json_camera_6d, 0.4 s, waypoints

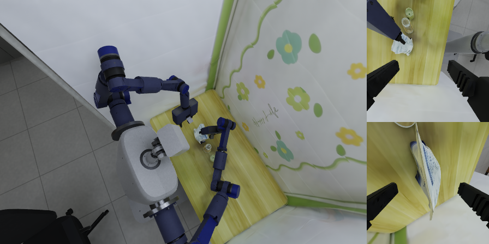R 158 71 1364, -44 18 88, -89 5 -45, 81. L 14 2 1144, 3 56 83, -79 52 -32, 66. Camera 1429, 0 -33 -95
{"right": {"position": [0.158, 0.071, 1.364], "rotation": [0.120, 0.983, -0.136, -0.892, 0.046, -0.449], "gripper": 0.081}, "left": {"position": [0.014, 0.002, 1.144], "rotation": [0.606, 0.648, -0.461, -0.795, 0.518, -0.317], "gripper": 0.066}}

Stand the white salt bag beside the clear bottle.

{"right": {"position": [0.183, 0.060, 1.315], "rotation": [0.122, 0.983, -0.139, -0.895, 0.048, -0.444], "gripper": 0.082}, "left": {"position": [0.014, 0.002, 1.144], "rotation": [0.604, 0.650, -0.461, -0.796, 0.518, -0.314], "gripper": 0.065}}
